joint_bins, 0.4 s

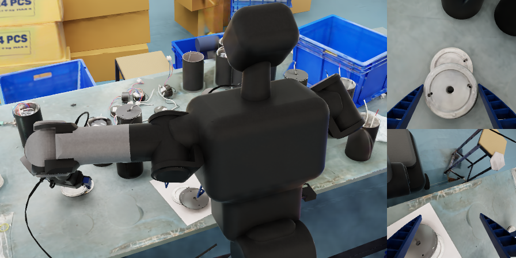R joints -58 -24 58 -111 104 -75 7, 169 134 132, -34 50 -80, 25 86 44, 102. L joints -36 90 -68 -82 -55 -27 -37, 393 447 40, 41 -24 -88, -51 -86 0, 94. Camera -860 464 1163, 76 -27 -60, -33 -94 0

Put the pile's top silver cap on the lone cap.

79 137 181 136 147 123 113 255 128 128 128 128 128 128 128 207
